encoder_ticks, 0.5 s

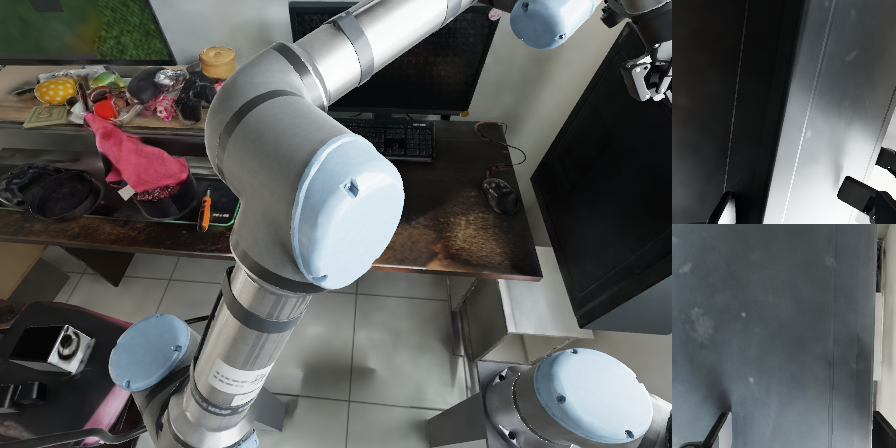R joints -119 -88 -80 -106 108 -30, 376 -580 429, 10 31 -95, 3 -95 -31, 88. L joints -134 -127 -46 -66 49 -63, 385 -481 446, -17 -74 -65, 20 -67 71, 88. Camera -111 -1 748, 57 9 -82, 10 -99 -4
699,1045,1142,843,3282,1706,88,522,604,1526,1293,2609,1329,88

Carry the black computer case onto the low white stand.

696,1051,1075,903,3287,1699,88,516,602,1469,1363,2605,1326,88
